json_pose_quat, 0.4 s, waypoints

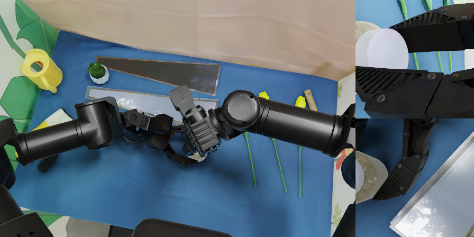R 332 -19 110, 0 0 -100, 60 -80 0, 46. L 334 -16 41, -6 -84 -54, -100 8 -1, 65. Camera 154 12 1011, 27 5 -96, 18 -98 0
{"right": {"position": [0.332, -0.019, 0.110], "rotation": [0.002, 0.948, 0.317, 0.002], "gripper": 0.046}, "left": {"position": [0.334, -0.016, 0.041], "rotation": [0.348, 0.596, -0.646, 0.326], "gripper": 0.065}}

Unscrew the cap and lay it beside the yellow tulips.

{"right": {"position": [0.332, -0.018, 0.112], "rotation": [0.001, 0.864, 0.503, 0.002], "gripper": 0.032}, "left": {"gripper": 0.050}}
